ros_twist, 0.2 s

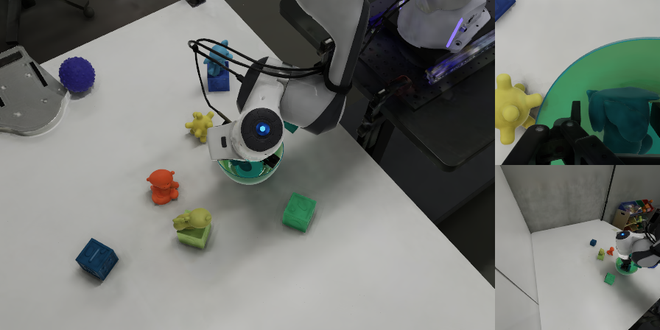R 489 -36 41, -22 -43 -88, -36 87 -34, 65. Camera 858 491 1042, -29 -42 -86, -82 58 0

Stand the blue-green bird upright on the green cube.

twist: {linear: {x: -0.003, y: -0.002, z: -0.003}, angular: {x: 0.00, y: 0.00, z: 0.00}}
gripper: {position: 0.065}
